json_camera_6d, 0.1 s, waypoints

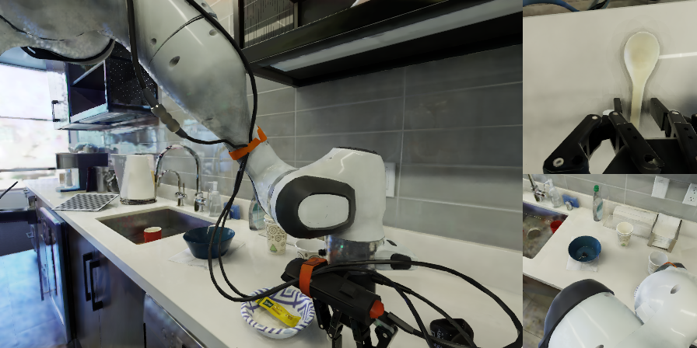R 145 307 421, 1 100 10, -66 -7 75, 37. Camera 359, 0 -100 -10
{"arm": {"position": [0.145, 0.307, 0.421], "rotation": [-0.751, 0.070, -0.657, -0.661, -0.068, 0.748], "gripper": 0.037}}

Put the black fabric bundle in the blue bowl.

{"arm": {"position": [0.148, 0.287, 0.420], "rotation": [-0.743, 0.072, -0.665, -0.669, -0.073, 0.740], "gripper": 0.036}}
